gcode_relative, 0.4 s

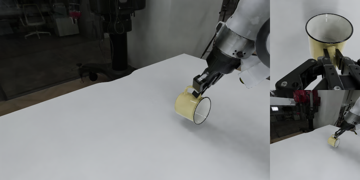R 509 -26 137, 35 -2 -94, 5 100 0, 17. Camera 288 402 421, 67 -52 -52, -62 -78 -2

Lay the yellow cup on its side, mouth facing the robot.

G91 G1 X-3.8 Y-0.3 Z-10.2 A-0.2 B-3.2 C2.0 S0.1
